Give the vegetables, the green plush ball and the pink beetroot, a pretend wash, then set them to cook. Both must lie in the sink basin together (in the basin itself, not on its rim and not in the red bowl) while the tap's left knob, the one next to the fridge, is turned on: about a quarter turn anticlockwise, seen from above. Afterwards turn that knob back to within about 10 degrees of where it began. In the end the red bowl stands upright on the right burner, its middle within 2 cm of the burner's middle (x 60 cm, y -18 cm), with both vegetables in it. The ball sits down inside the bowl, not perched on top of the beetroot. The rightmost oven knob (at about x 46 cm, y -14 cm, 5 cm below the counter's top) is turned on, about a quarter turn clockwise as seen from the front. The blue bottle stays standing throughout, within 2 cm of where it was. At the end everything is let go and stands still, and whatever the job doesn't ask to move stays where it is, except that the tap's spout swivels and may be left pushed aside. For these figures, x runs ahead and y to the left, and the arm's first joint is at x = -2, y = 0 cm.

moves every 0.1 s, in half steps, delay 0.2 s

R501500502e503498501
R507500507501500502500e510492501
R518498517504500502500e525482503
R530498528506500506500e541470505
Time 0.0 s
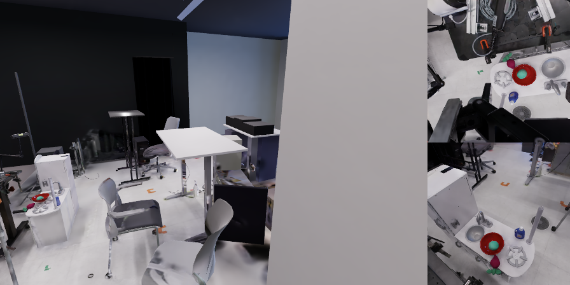C515 R000632761510598482485519597087e000582710

R544496543510500508500e562458508
R558496558514502510500e586446512
R572500568516504514500e606438518
R584506580517506515500e627434524
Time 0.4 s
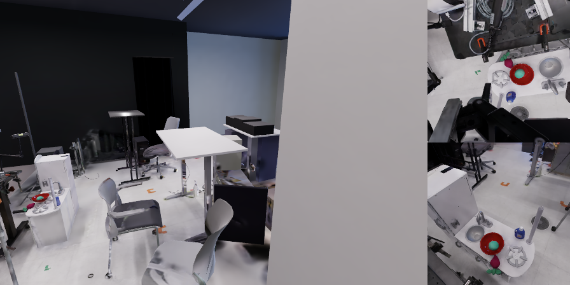C515 R000632763509598484484517597087e000579711

R597514585516506518500e644434532
R608524592516508521500e659438541
R619538598516512521500e674448550
R630552600514516522500e686458562
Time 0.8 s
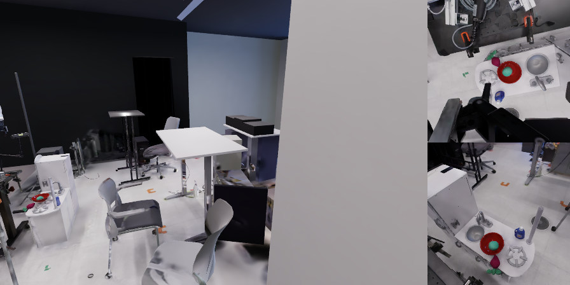C515 R000634772503600492485509598087e000571713

R637572600511518521500e693474572
R644590600508520521500e697492583
R648612598507522519500e701510593
R650632594504522517500e699532601
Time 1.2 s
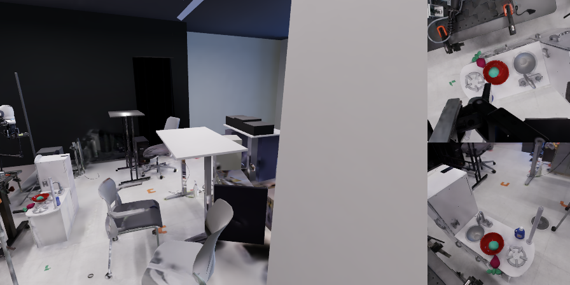C515 R000643785494600498490501600087e000566721

R650654587500524514500e695552609
R646672580494524513500e686574614
R640690572492526510500e677596618
R631706561488524508500e663614619
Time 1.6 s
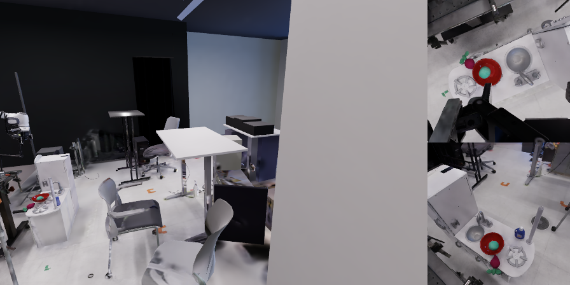C515 R000665796486599501501499600087e000569734

R622718550486524504500e646632618
R609726537482522502500e630646614
R600730527480520498500e612658609
R586730516478516495500e593668602
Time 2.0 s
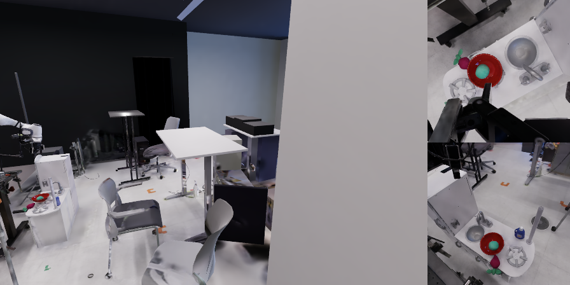C515 R014697802481598497512505599087e000583749

R575726507479514492500e576672594
R563720498477510491500e560674583
R553710490479508490500e543672572
R543698485478504488500e531668561
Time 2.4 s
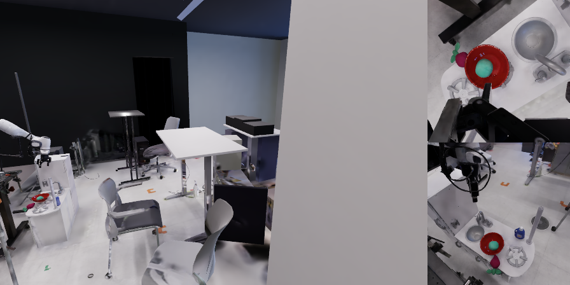C515 R023733802481597488520516597087e000605763

R536684482480502487500e519662552
R529666482481500486500e510652541
R523648481483498487500e502640532
R519628481485498488500e498624523
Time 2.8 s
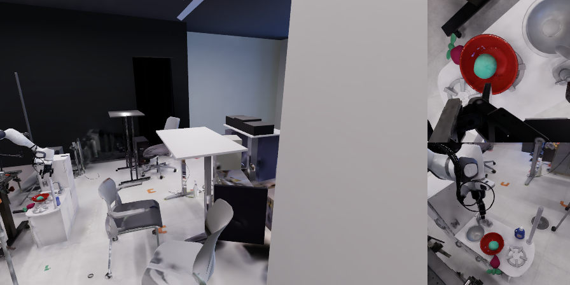C515 R026763798484596477522526594087e000627772

R518608484488498489500e494608516
R516586488491498489500e493590511
R516564492494498490500e493570507
R516540499496498493500e495548503
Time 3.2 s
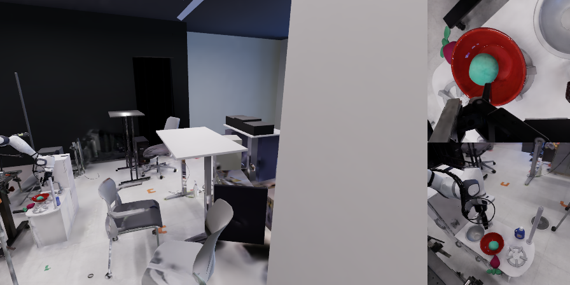C515 R025784793489594469521533592087e000644776

R517518504e497530502
R517504508
R516496506
R513494506
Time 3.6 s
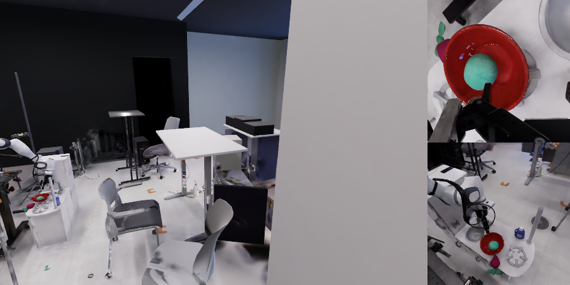C515 R025791792491594467520535592087e000651776

R510496505
R508496505
R505498504
R503498501
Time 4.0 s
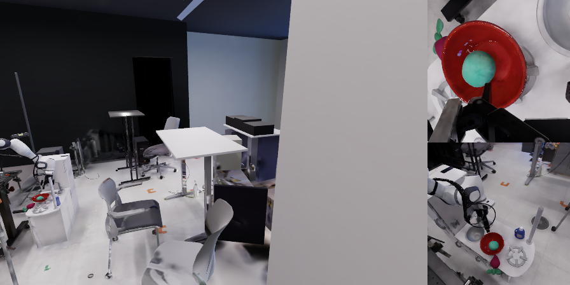C515 R027791792492594467521534592087e000652776

hold
hold
hold
hold
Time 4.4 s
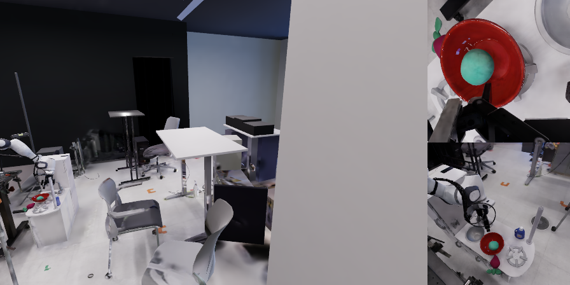C515 R027790793493594467521534592087e000652776

hold
R498522494500500500464
R497540488500500500464
R497544488500500500468
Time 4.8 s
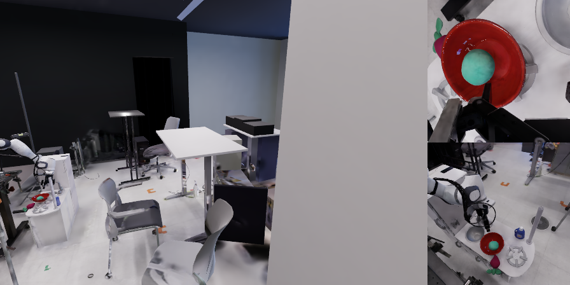C515 R027790792492594467522534591085e000653776

R501548487502500499460
R505544490503500498466
R510540494503500498476
R511534495505500497486
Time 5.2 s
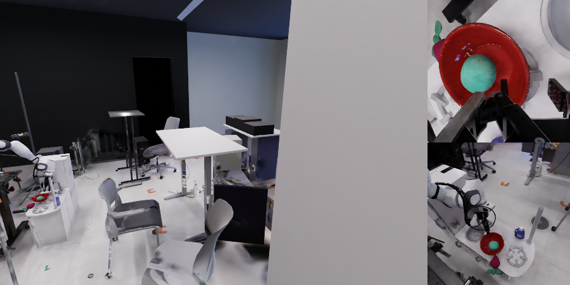C515 R025796790491593465521536591046e000657776

R512530497
R512522500
R510520501
R510520501
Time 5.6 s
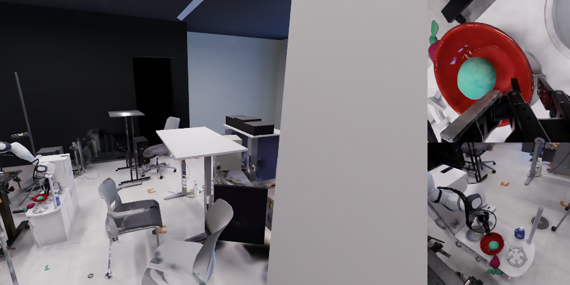C515 R025800789491593465521536591027e000661775

R510522501e513514480
R509522499e515514479
R510518501
R509512504
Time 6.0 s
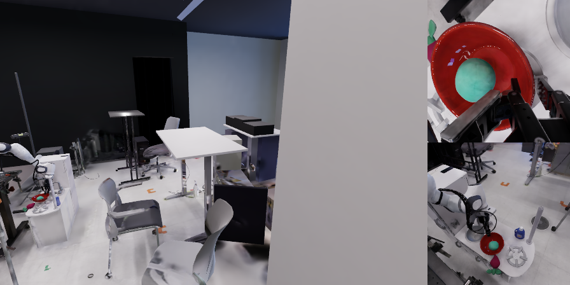C515 R025802788491593465522536591027e000663774

R509508506
R509506506
R507506507
R509506506
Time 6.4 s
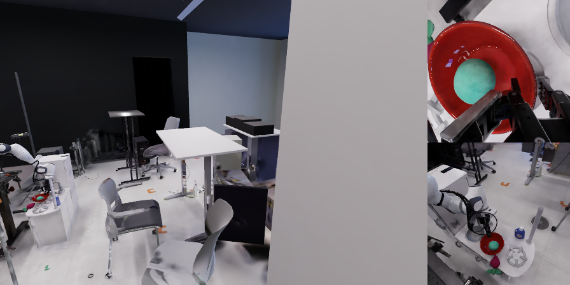C515 R025804787491593465522536591027e000664773

R505504504
R504502502
hold
hold
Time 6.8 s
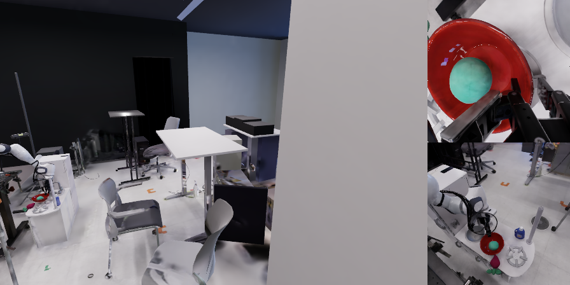C515 R026804788492594467522534591027e000664772

hold
hold
hold
R499498498498500501472
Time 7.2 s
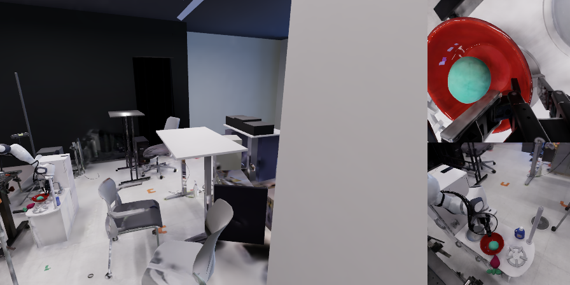C515 R027805788493594467522534592027e000664771

R499498498498500501472
R499498498498500501476
R499498498498500501486
R499498498498500501492
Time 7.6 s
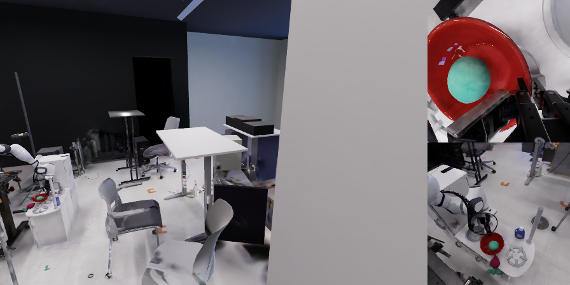C515 R027805788493594467522533592010e000664771

R499498498498500501492
R499498498498500501492
hold
hold
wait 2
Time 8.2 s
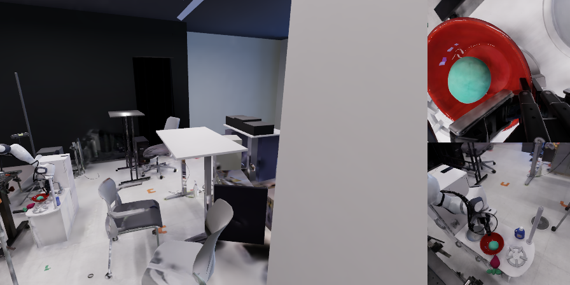C515 R026804788492594467522534592007e000664771

R499484498
R498468497
R495440496
R491416494
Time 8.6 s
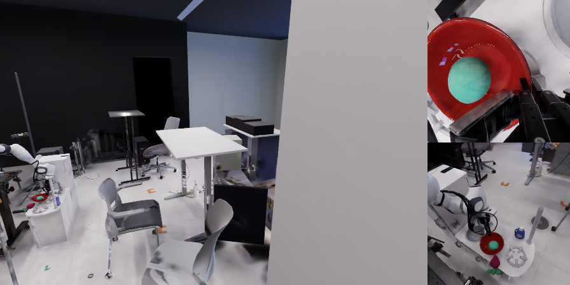C515 R026804789492594467522534592007e000663772

R492408488498494501492
R492408484498490501492
R501432468498474501492
R510456456501460502492
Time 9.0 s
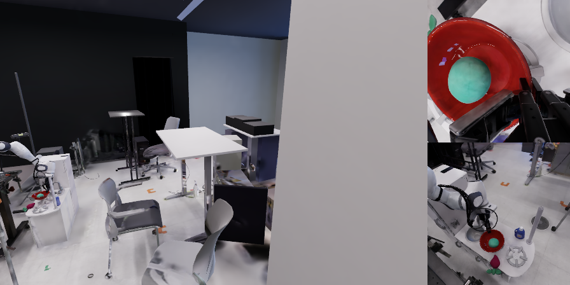C515 R028796789493594467522534591007e000657773

R515476431501456502492
R515486412501458502492
R509490421501470502492
R509488416503472501492
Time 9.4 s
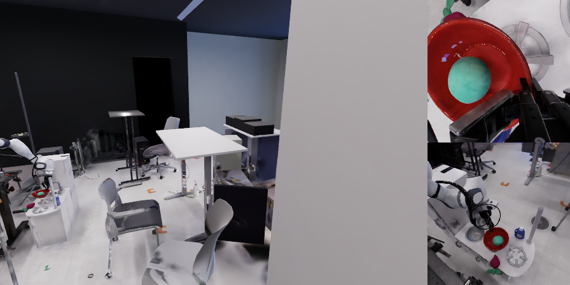C515 R032790784498594465506535593007e000649773

R510484415504472502492
R506482423504474502492
R507482417504474502492
R509484414503472501492
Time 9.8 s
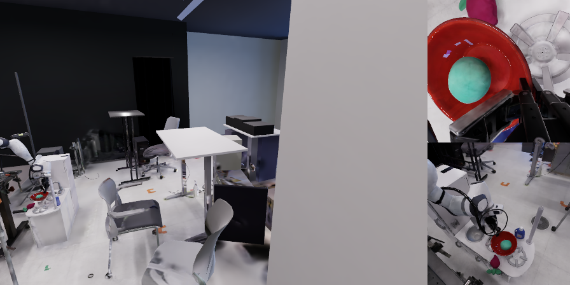C515 R035791772503593464494536593007e000647771

R507486422504474500492
R508498424504468500492
R508504431504464502492
R507506444503466501492
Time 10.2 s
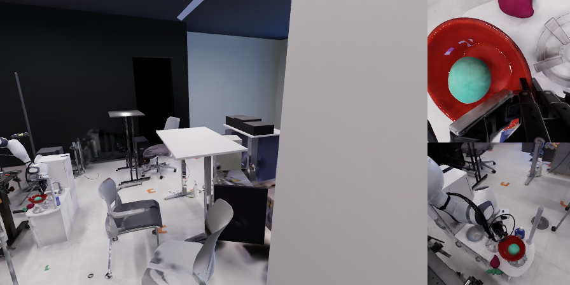C515 R038792760507593465483536592007e000645766

R507516462504474500492
R505522482504482500492
R504528495504486500492
R506528501504488500492
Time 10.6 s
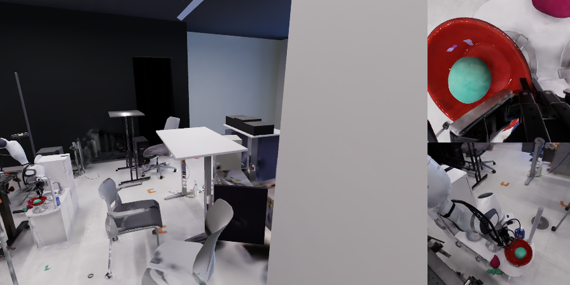C515 R040794751511593466470536588007e000645763

R510526508506490498492
R513524509506492498492
R515524509506494498492
R515524509506494498492
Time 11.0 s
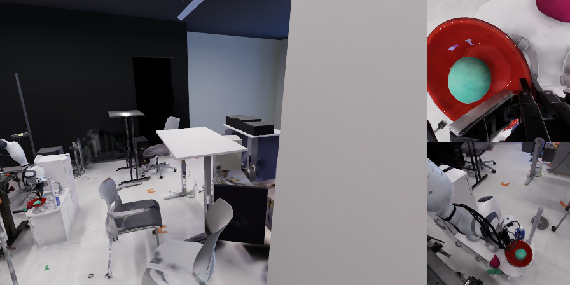C515 R040797750511593466467536587007e000648762

R515524509506496498492
R511520507504496500492
R510514505
R508508505
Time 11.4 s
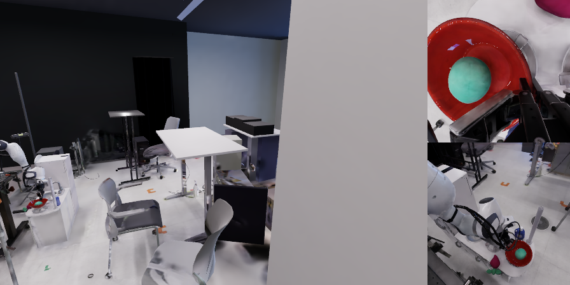C515 R041800751512593466466536587007e000651761

R507504503
R504502502
R503502501
hold
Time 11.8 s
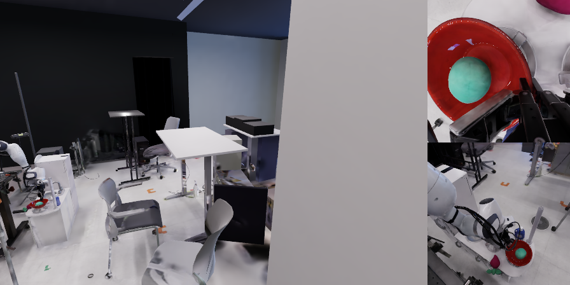C515 R042801751512593467466536587007e000652761

hold
hold
hold
hold
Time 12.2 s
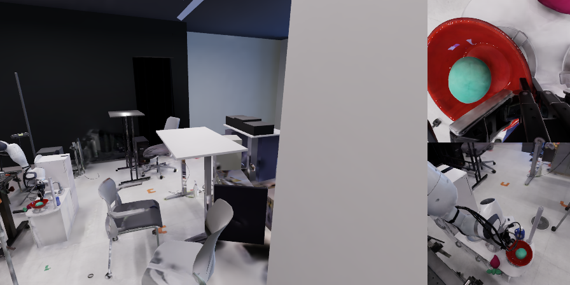C515 R042801751512594468465535587007e000653760

hold
hold
hold
hold
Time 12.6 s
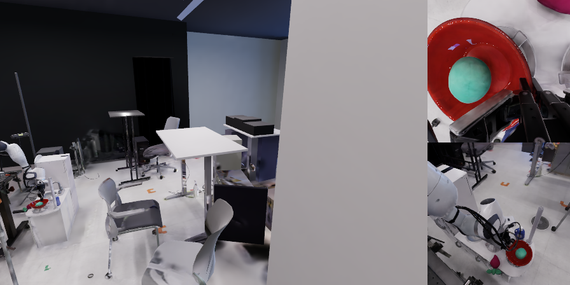C515 R042801751512594468465534587007e000653760

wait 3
R499504498
R499508498
R500512500
R501516502
R504516502
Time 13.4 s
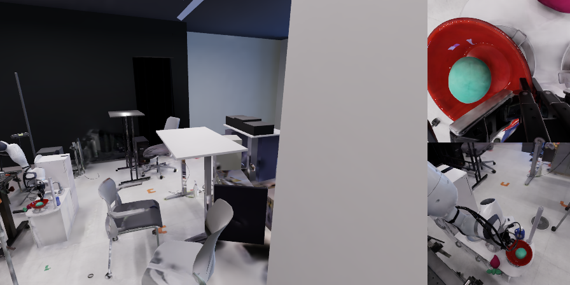C515 R042801752512594468465534587007e000653760

R504514502
R507512503
R507510503
R507508503501500497526
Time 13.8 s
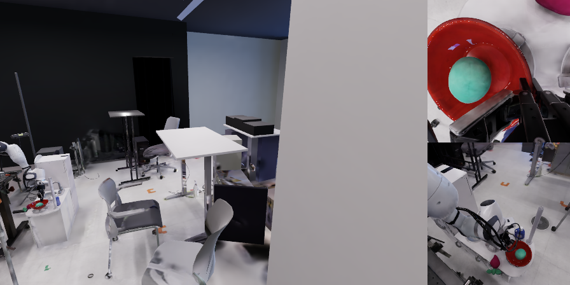C515 R041803751512594468465534587007e000654760

R506506501501500497526
R506504501499500498525
R504504500500500500515
R504504500500502500505
